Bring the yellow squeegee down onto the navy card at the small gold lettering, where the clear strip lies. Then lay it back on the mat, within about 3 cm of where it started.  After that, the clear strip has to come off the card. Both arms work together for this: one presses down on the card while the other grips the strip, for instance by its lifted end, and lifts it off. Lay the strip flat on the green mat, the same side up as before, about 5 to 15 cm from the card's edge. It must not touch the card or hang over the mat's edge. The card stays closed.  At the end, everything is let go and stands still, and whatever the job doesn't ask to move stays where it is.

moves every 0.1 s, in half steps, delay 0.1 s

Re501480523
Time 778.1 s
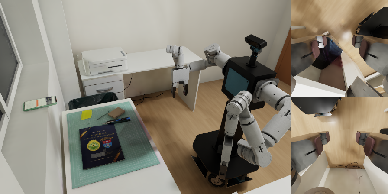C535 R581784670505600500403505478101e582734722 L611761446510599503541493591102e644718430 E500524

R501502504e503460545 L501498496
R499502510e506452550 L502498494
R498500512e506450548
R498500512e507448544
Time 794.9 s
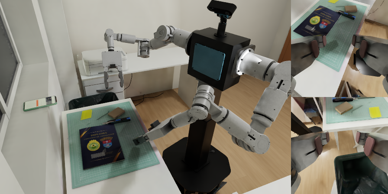C535 R439723609510573433401499483101e500672705 L497712461452574547572502570102e619673412 E500546

B520498513
B520499513
B519499513
B519499513
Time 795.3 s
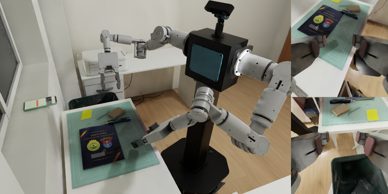C535 R434723604512573433402499481101e493672700 L495712457451574546570502571102e618673410 E500546

B519499513
B520499513
B520499514
B520499514
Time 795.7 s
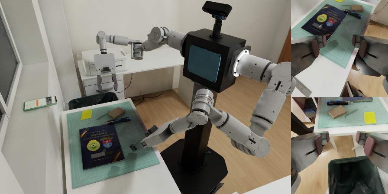C535 R429723597513573433402499479101e486672695 L494712452450574545569502573102e617673407 E500546

B520499514
B519499513
B519499513
B519498513
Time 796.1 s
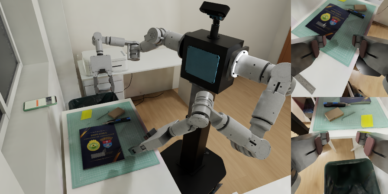C535 R424723589515573434403499477101e478672689 L492712446449574544567502574102e616673404 E500546

B520498513
B520498513
B520499514
B520499514
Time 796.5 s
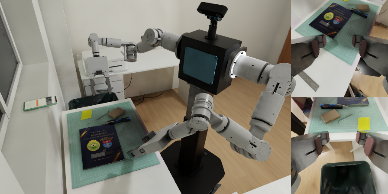C535 R419723583516573434403499475101e471672684 L490712441448574543565502576102e615673402 E500546

B520499513
B520499513
B519499513
B519499513
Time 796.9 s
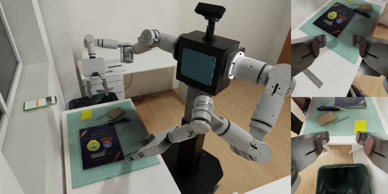C535 R414723576518573434404499472101e464672678 L488712435447574542563502577102e615673400 E500546

B519498513
B519498514
B520498514
B520499514
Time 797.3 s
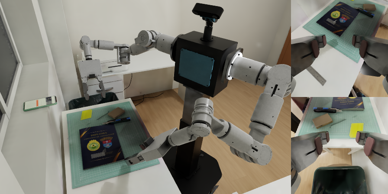C535 R410723570519573435404499471101e458672673 L487712431446574541562502578102e614673397 E500546

B520499513
B520499513
B520499513
B520498513
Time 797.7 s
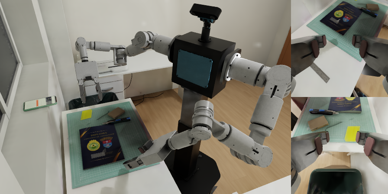C535 R405723562521573435405499468101e450672666 L486712425445574539560502580102e614673395 E500546

B520498513
B515499510
B509500507
hold
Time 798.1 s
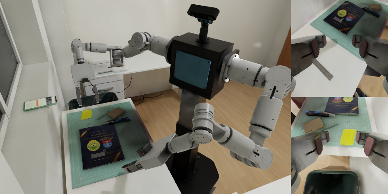C535 R402723555522573436406499466101e444672660 L485712420445574538558502581102e613673392 E500546

hold
hold
hold
hold
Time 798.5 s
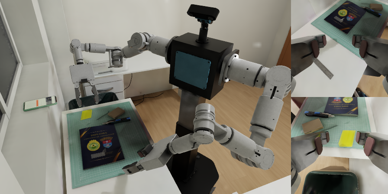C535 R401723553522573436406499465101e443672659 L485712419444574538558502582102e614673392 E500546

hold
R502498490496502498500e506508498
R506492471481502493500e518536490
R507488454461504489500e537568481
R502488451448512487500e561592475
R495498464443520484500e583604470
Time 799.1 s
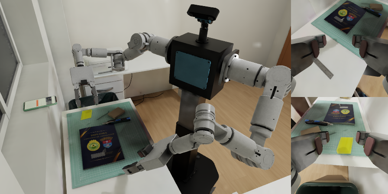C535 R402721546524558422405496468101e449682655 L486712419444574537557502582102e614673392 E500546

R487512488442528482500e598600466
R483528515446536481500e610590467
R486542533457538482500e610572470
R489542542470532487500e589548478
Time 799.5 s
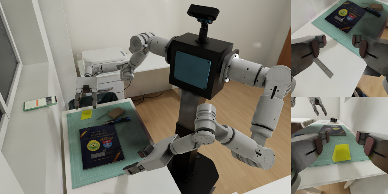C535 R398722544512522403401497487101e466701649 L486712418444574537557502582102e615673392 E500546

R498532528482520492500e556526485
R499514511493508495500e523510493
hold
hold
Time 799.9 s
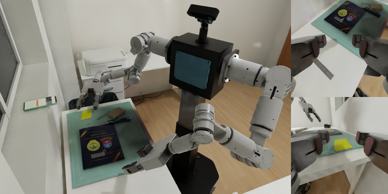C535 R397730551496507400400503504101e480708646 L485712419444574538558502582102e614673392 E500546

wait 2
R500508494e503500497
R498524486e503502495
R497528484500502500500e502504493
R500514492e504502496
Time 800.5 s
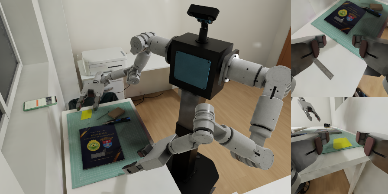C535 R397732550496507400400503505101e479708646 L485712419444574538558502582102e614673392 E500546

hold
hold
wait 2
R500504497500500500495
R502508496500500500495
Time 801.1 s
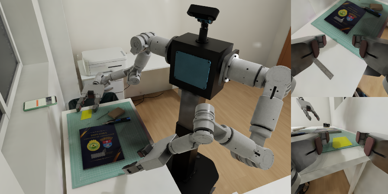C535 R396734549495507400400503505097e480708645 L485712419444574538558502582102e614673392 E500546

R502510496
R502510496
R502510496
R501510499
